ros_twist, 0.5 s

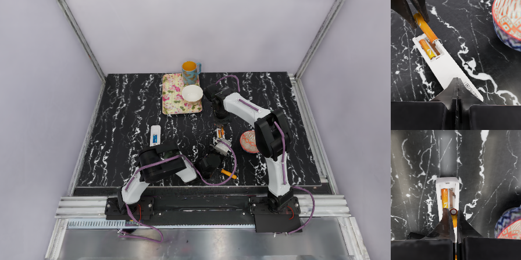R 362 -102 73, 28 -12 -95, 5 -99 14, 9. L 262 -100 38, 84 -51 -21, -53 -84 -8, 0. Camera -176 14 958, 50 1 -86, 0 -100 -1

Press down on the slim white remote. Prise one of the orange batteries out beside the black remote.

right_twist: {linear: {x: -0.024, y: 0.128, z: 0.002}, angular: {x: 0.23, y: 0.12, z: -0.03}}
right_gripper: {position: 0.000}
left_twist: {linear: {x: 0.000, y: 0.002, z: -0.001}, angular: {x: 0.01, y: 0.01, z: 0.00}}
left_gripper: {position: 0.000}
